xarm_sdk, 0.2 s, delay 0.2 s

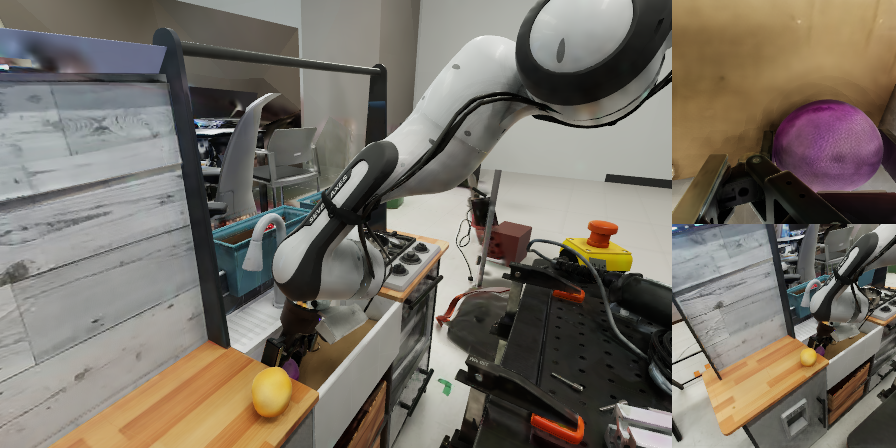R 700 73 30, 16 30 -94, -11 95 28, 76. Camera 299 455 542, 55 -76 -34, -81 -58 0
arm.set_servo_cartesian([700.2, 73.5, 30.2, 163.1, 10.8, -176.7])
arm.set_gripper_position(728)

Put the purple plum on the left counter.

arm.set_servo_cartesian([700.5, 71.7, 30.6, 163.4, 10.8, -176.9])
